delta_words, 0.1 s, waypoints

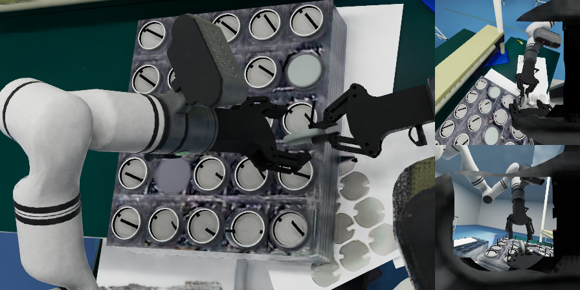R -199 767 265, -99 1 -14, -14 -20 97, 9. L -229 730 255, 40 90 17, 39 0 -92, 61. Camera 902, -38 87 30, 92 40 0

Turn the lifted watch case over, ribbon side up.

R left 1 up 1 near 2 tipaway 40 tipleft 6 close 9 L right 6 down 12 away 3 ccw 1 open 1
